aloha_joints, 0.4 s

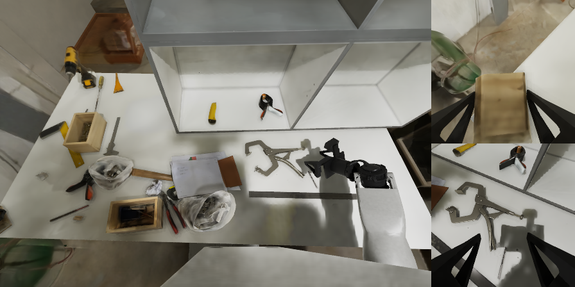R joints 21 -17 -18 111 13 -37 53, 448 -356 114, 61 35 -71, 50 -87 0, 85. L joints -6 76 -52 -36 117 13 20, 221 979 12, 42 33 -85, 68 -73 5, 89. Torso joints -66. Base. Head 0 62. Camera 159 60 797, 47 0 -88, 0 -100 0
[-0.106, 1.331, -0.911, -0.627, 2.048, 0.224, 0.352, 0.99, 0.364, -0.301, -0.311, 1.931, 0.231, -0.645, 0.925, 0.95, -0.066, 0.000, 0.000, 0.000, 0.000, 1.084]

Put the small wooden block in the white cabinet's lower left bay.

[-0.083, 1.289, -0.906, -0.544, 2.043, 0.260, 0.434, 0.97, 0.364, -0.301, -0.311, 1.931, 0.231, -0.645, 0.925, 0.96, -0.066, 0.000, 0.000, 0.000, 0.000, 1.084]
